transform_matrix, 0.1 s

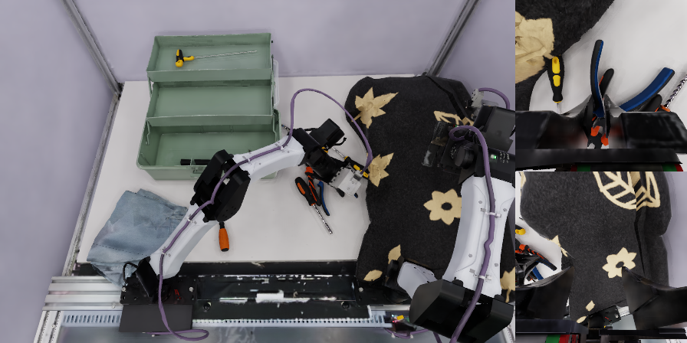R 249 -406 255, 65 -25 -72, -34 -94 1, 77. L 313 -187 43, -17 -62 -77, -72 61 -33, 16. Camera -175 10 948, 50 4 -86, 1 -100 -4
right matrix: 0.683 -0.343 0.645 0.249 -0.239 -0.939 -0.247 -0.406 0.691 0.014 -0.723 0.255; gripper: 0.077
left matrix: -0.675 -0.718 -0.169 0.313 -0.496 0.611 -0.617 -0.187 0.546 -0.333 -0.769 0.043; gripper: 0.016

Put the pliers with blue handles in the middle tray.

right matrix: 0.682 -0.341 0.647 0.249 -0.238 -0.940 -0.245 -0.406 0.692 0.013 -0.722 0.254; gripper: 0.078
left matrix: -0.678 -0.713 -0.176 0.316 -0.491 0.618 -0.613 -0.188 0.546 -0.330 -0.770 0.063; gripper: 0.000
